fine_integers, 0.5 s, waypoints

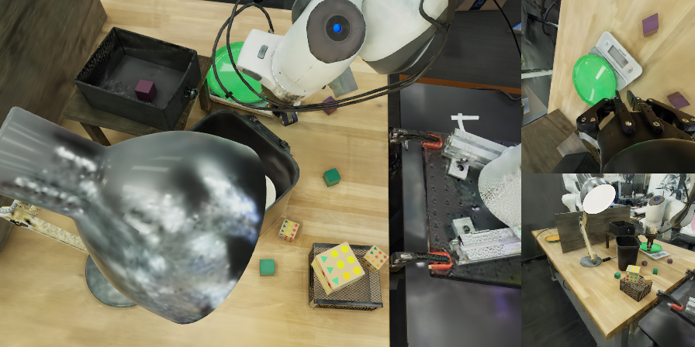R 475 -139 77, 24 -38 -90, -48 76 -45, 22. Camera 439 331 691, 4 -44 -90, -99 -13 2
47497,-13888,7681,-8123,28256,-6644,2196

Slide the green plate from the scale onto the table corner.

49178,-16703,4081,-8105,28140,-7043,2237
